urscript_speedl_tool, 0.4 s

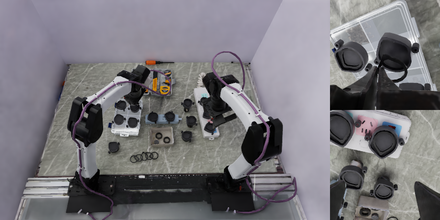R 225 812 458, 24 97 7, 33 -1 -94, 88. L -155 854 568, -9 93 37, 86 26 -44, 3. Camera 953, 1 85 52, 100 -1 0

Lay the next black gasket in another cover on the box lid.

speedl(in_tool([0.000, 0.000, 0.000, 0.00, 0.00, 0.00]), a=5) # right
rq_move(1) # right
speedl(in_tool([-0.002, -0.001, 0.000, 0.00, 0.00, 0.00]), a=5) # left
rq_move(255) # left
